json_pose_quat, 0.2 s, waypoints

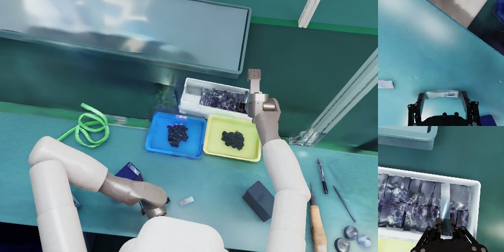R 688 -211 61, 46 2 -89, 4 -100 0, 17. L 248 110 13, 12 8 -99, -56 83 0, 70. Camera 19 -13 1245, 42 3 -91, 10 -99 2
{"right": {"position": [0.688, -0.211, 0.061], "rotation": [0.005, -0.972, -0.019, -0.235], "gripper": 0.017}, "left": {"position": [0.248, 0.110, 0.013], "rotation": [0.068, -0.292, 0.954, 0.022], "gripper": 0.070}}

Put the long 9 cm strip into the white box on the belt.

{"right": {"position": [0.686, -0.211, 0.053], "rotation": [0.003, -0.972, -0.016, -0.235], "gripper": 0.030}, "left": {"position": [0.248, 0.110, 0.012], "rotation": [0.067, -0.293, 0.954, 0.022]}}
